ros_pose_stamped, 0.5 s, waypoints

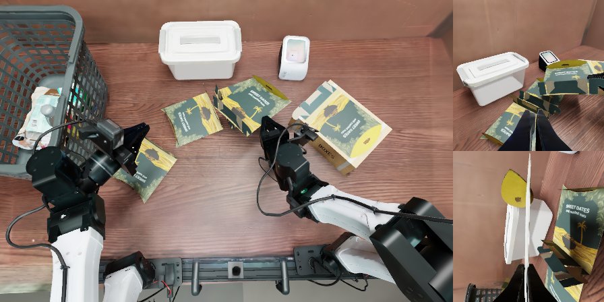R 359 -102 149, 96 15 -25, -22 -17 -96, 2. L 306 189 265, 74 -66 -14, -66 -75 2, 0. Camera 60 29 792, 33 -3 -94, -8 -100 0
right_pose: {position: {x: 0.3592, y: -0.1024, z: 0.1486}, orientation: {x: -0.634, y: 0.471, z: -0.429, w: 0.438}}
right_gripper: {position: 0.0016}
left_pose: {position: {x: 0.3062, y: 0.1889, z: 0.2651}, orientation: {x: 0.709, y: -0.263, z: 0.610, w: 0.238}}
left_gripper: {position: 0.0000}

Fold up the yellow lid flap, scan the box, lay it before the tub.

right_pose: {position: {x: 0.2863, y: -0.0523, z: 0.1378}, orientation: {x: -0.701, y: 0.395, z: -0.372, w: 0.463}}
right_gripper: {position: 0.0000}
left_pose: {position: {x: 0.3062, y: 0.1890, z: 0.2649}, orientation: {x: 0.709, y: -0.263, z: 0.610, w: 0.238}}
